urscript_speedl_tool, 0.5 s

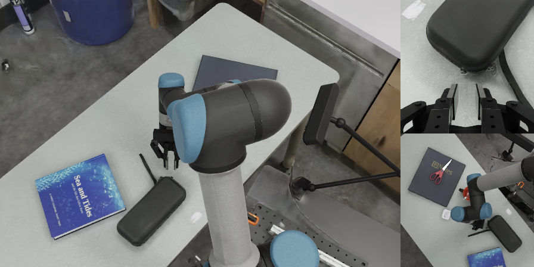R -91 1243 622, -3 87 -49, -100 0 6, 20. Camera 1304, 0 86 51, 100 0 0

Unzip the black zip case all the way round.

speedl(in_tool([0.002, -0.002, 0.023, 0.00, 0.00, 0.00]), a=5)
rq_move(195)
